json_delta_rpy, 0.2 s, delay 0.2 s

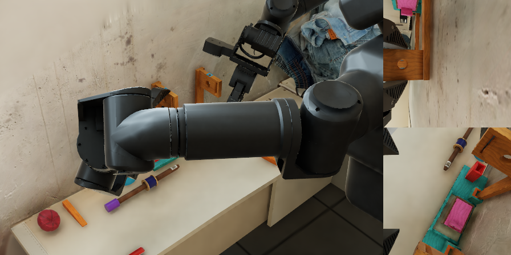R 405 41 117, 9 33 -94, 51 -82 -24, 108. L 513 155 192, 40 -91 0, 1 1 100, 52. Camera -318 775 904, 60 -51 -61, -65 -76 0

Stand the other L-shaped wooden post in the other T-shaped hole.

{"left": {"position": {"x": 0.4, "y": -0.3, "z": -4.4}, "grip": 0.30}}
